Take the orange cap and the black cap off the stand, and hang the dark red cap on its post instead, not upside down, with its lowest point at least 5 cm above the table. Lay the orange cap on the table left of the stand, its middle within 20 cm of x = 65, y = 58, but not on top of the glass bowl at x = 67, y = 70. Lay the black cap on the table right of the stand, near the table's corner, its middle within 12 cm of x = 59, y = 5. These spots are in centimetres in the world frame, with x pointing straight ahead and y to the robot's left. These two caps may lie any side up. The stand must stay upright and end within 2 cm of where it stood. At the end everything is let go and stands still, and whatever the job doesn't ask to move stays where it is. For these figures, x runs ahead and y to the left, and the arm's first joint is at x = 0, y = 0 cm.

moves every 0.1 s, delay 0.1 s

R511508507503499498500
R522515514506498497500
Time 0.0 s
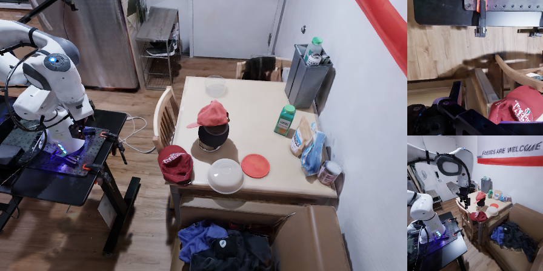C551 R387710418491599510515492598088e288631467

R533522520509497495500
R530520517508498496500
R532521517509498496495
R534521518510497495495
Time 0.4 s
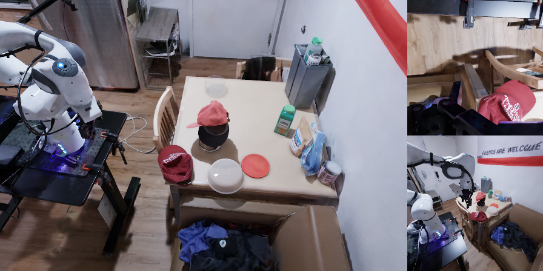C551 R395716424494599516513485598087e292629464

R538523520511497494500
R531519516509497496500
R531520516509497496500
R534521517510497495500
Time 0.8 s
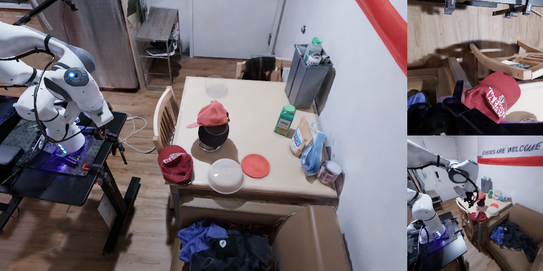C551 R403721429497597523511477597083e298626460

R539523519511497494500
R531519514509497495500
R532520514508497495495
R535520516509497495495
